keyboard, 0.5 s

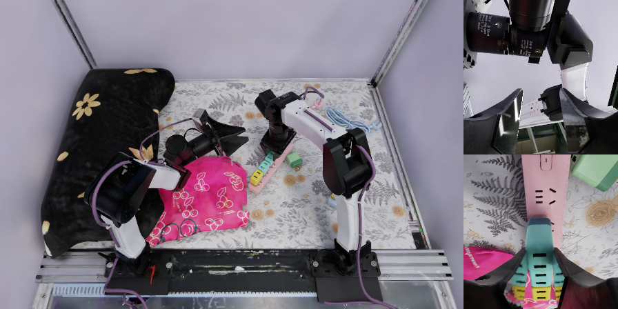R 127 883 525, 11 99 12, 80 -1 -59, 26. L 20 713 492, 87 -19 45, -24 -97 4, 43. Camera 964, -1 86 51, 100 1 0

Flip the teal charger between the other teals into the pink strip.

R> d5 f18 s7 k2 l2 x10
